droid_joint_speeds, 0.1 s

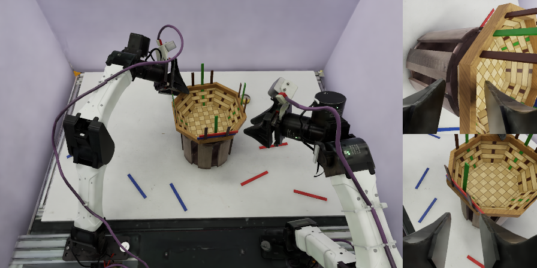R joints 10 54 72 -41 -46 -16, 227 -146 362, 50 82 -28, 85 -53 -1, 31. L joints -16 129 131 -54 47 -15, 459 42 236, 21 -81 -54, -40 -58 71, 44. Camera -169 -10 927, 55 -1 -84, -1 -100 1

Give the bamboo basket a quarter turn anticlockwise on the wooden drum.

[0.00, 0.00, 0.00, 0.00, 0.00, 0.00, 0.63, -0.02, -0.05, -0.11, 0.05, -0.01, -0.02, 0.48]
